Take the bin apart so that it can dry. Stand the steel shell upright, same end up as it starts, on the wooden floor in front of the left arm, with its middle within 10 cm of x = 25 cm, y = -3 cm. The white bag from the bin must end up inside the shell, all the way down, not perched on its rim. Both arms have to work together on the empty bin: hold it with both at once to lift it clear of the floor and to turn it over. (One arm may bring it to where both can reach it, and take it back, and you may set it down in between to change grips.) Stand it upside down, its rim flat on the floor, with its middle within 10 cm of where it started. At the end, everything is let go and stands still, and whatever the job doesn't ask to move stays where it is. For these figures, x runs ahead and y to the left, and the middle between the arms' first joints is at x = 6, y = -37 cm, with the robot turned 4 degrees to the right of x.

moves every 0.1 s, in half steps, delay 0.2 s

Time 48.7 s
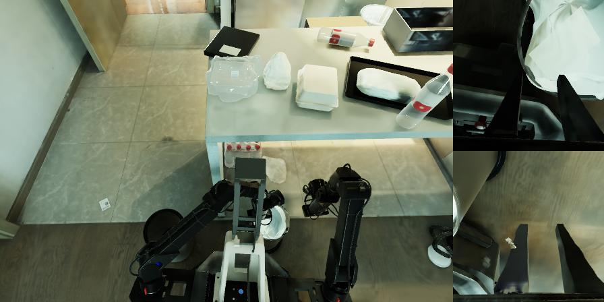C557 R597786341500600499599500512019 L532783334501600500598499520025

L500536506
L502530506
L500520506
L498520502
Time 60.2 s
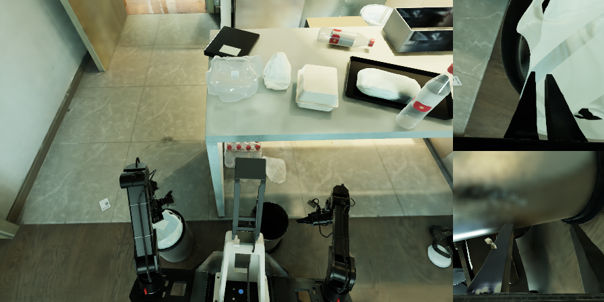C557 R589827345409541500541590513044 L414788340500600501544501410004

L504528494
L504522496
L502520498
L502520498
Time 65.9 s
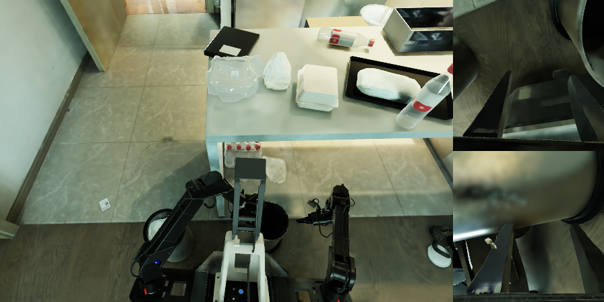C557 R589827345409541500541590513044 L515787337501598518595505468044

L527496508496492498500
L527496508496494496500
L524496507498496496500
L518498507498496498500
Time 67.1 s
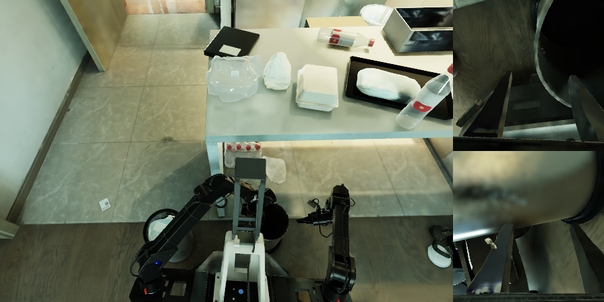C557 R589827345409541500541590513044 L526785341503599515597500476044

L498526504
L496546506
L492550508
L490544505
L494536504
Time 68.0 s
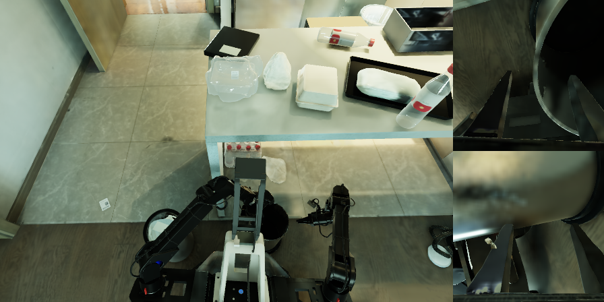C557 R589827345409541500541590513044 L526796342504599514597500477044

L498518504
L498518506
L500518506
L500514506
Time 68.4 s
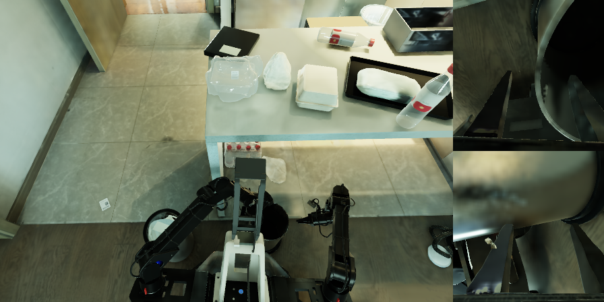C557 R589827345409541500541590513044 L525798342503599514597500476044

L498508504500500500460
L498502504500500500460
L500500504500500498471
L500500504500500498491
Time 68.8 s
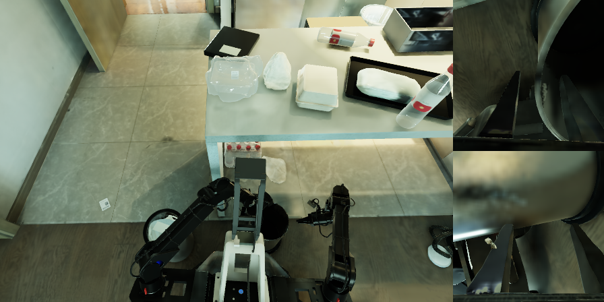C557 R589827345409541500541590513044 L525801342503599514597500476019

L500502504
hold
hold
hold
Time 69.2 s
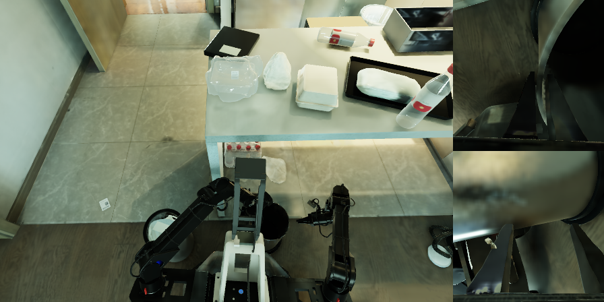C557 R589827345409541500541590513044 L526801343504599514597500476006

hold
hold
hold
hold
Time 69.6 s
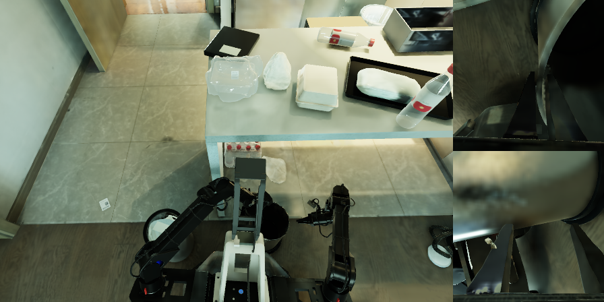C557 R589827345409541500541590513044 L526801343504599514597499476005

L484498495502498496496
L469498492503498490496
L455500485503500486496
L449500483503500484496
L447500479505500484496
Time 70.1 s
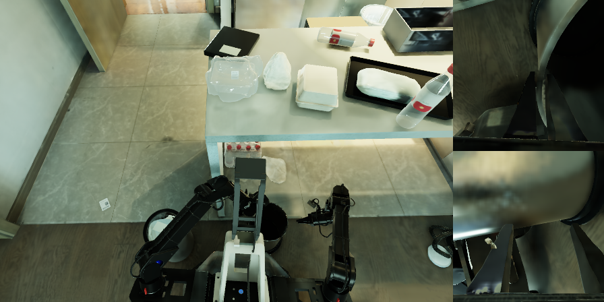C557 R589827345409541500541590513044 L524801343508598516597496477005

L447500477505500484496
L445502477505500484496
L445506479505500482496
R480516499 L445508477503500484496
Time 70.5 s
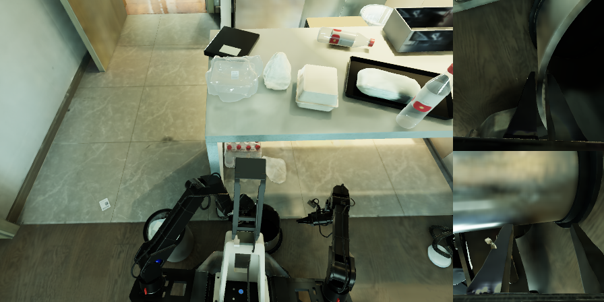C557 R589827345409541500541590513044 L514801340523595521595483476005

R460532500 L445508477503500484496
R446536495 L449510479503500484496
R448532493 L457510480503500488496
R460526494 L467508484501500490496
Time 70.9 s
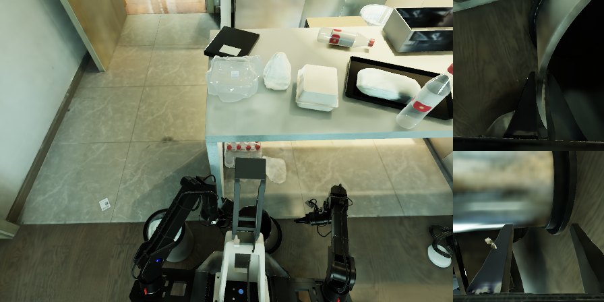C557 R587830346409542502542590513044 L506802337534591524593472475005

R470522496 L473508486502500492496
R474516498 L479508487
R478514495 L485506489500500496496
R482510497 L487506491
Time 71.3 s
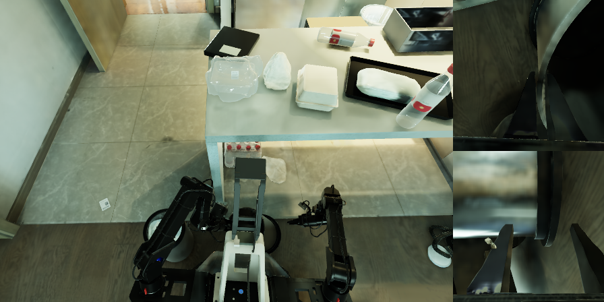C557 R579837346409542501541590513044 L498803335542587527590464475005

R484510497 L488504493500502496496
R484510497 L490504493
R484510495 L490504493500500496496
R486508495 L489504491
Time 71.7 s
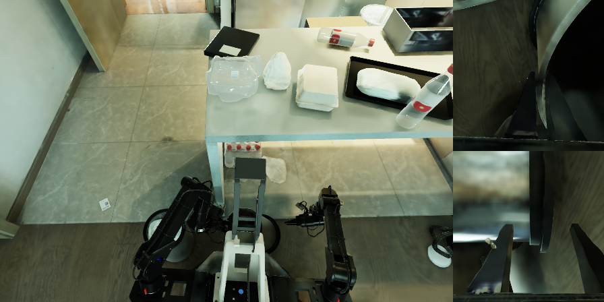C557 R576839346409541501541590513044 L496804334545585528589462474005

R490504495 L494502494
R494502496 L498502494
R496500496 L500502494
R496500498 L500500494
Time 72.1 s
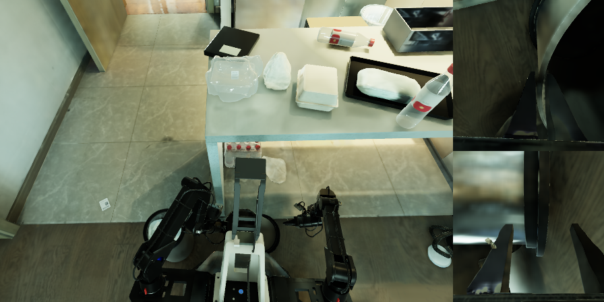C557 R574840346409541501541590514044 L495804334546584528588461474005

R496500498 L500500496
R496500498 L500500494
L500502494
L500502496
hold
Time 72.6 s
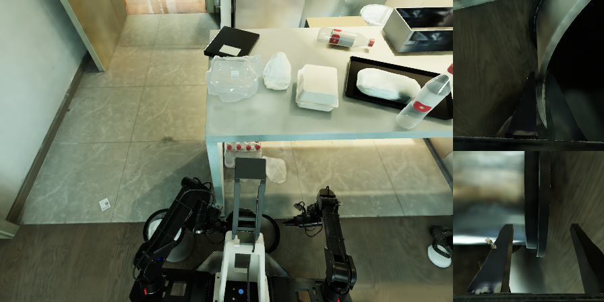C557 R574840346409541501541590513044 L495804334546584528588461474005

R482514501
R468524504
R462524502
R476516501
R484510503
R486510507
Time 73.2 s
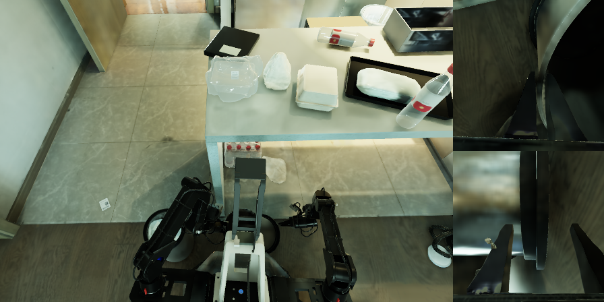C557 R569843346409541500540591512044 L495804334546584528588461474005

R482508505
R486506501
R490506501
R490506501
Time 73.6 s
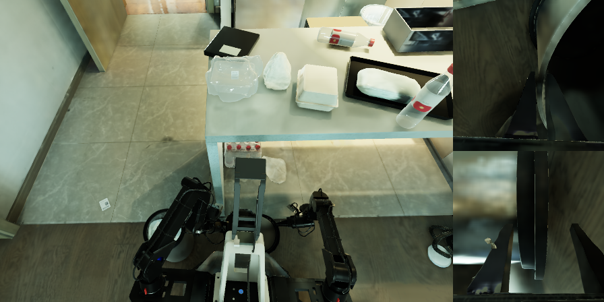C557 R565845347409541500540591513044 L495804334546584528588461474005

R486508501
R484506501
R490504499
R496502498502498500460
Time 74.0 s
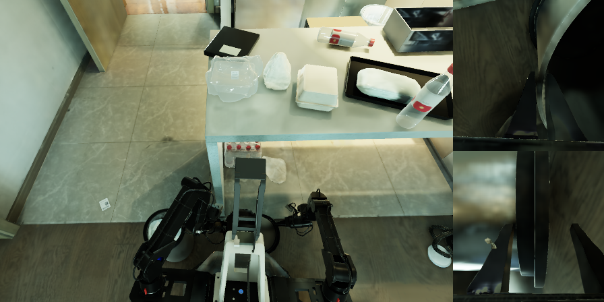C557 R563846347409541501540591513044 L495804334546584528588461474005

R496502496500498500460
R498502496500500500470
R498504496500500498489
R498504498500498498489
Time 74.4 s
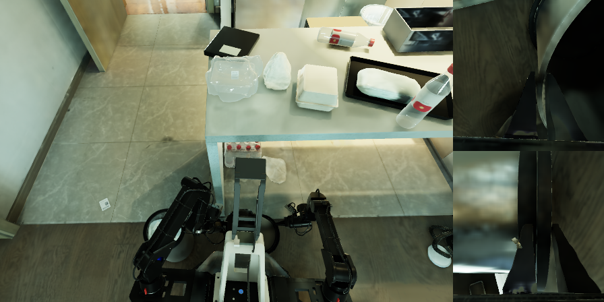C557 R562846347408540501540591513011 L495804334546584528588461474005

R498504498500498498489
R498504496
R498502496
R500502496
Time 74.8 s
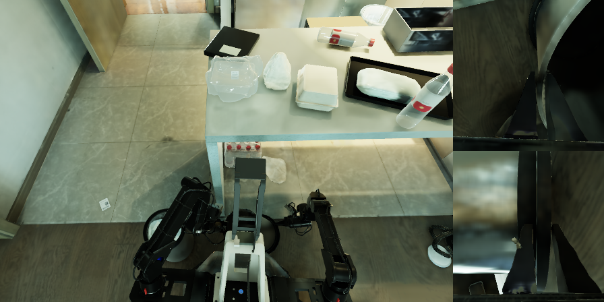C557 R562846347409541501540591513012 L495804334546584528588461474005

R498502498
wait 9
R506460498502500498490 L502464494498500498496
R512418499504500496490 L505430490
R531404510510500493490 L515436487496504494496
R545414523519498489490 L527466482495508490496
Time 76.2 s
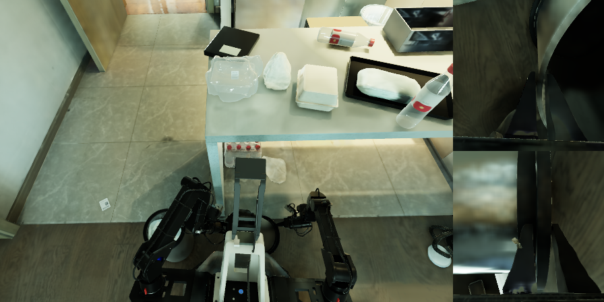C557 R562844345410543500543589513011 L494802332546585526588461474005

R550428527523498487490 L527488482495510488496
R552432525523498485490 L531496480495512490496
R553432523525498485490 L535500480495512490496
R547436523525498487490 L535502478495512490496
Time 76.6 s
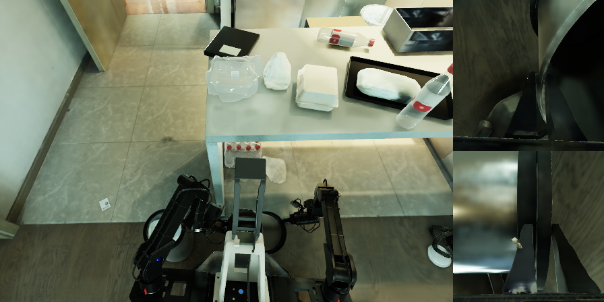C557 R570830347414551503551584521011 L498796330551583522585455472005

R546436525525498487490 L537504478498512492496
R546432525527496486490 L539506478500512492496
R542432526527496488490 L537506476500514494496
R538430528527496488490 L537508478500514494496
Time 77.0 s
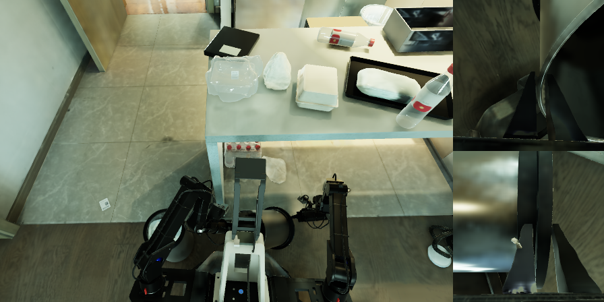C557 R578822349420559508558575531012 L503797329556580520581451468005

R538428526527496488490 L541508482502514494496
R536428526527496490490 L539508480502514496496
R532424526527496490490 L539508482504514496496
R532420526529496490490 L539508486504514496496
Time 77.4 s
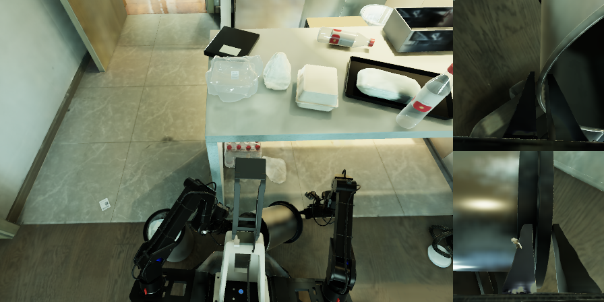C557 R587812353426566516565563543012 L510798329562576519576448461006

R530422526529496490490 L537508488504512498496
R528420526527496490490 L540506494506512498495
R528418526527496490490 L540506498510512495495
R523418525527496490490 L540506502510510495495
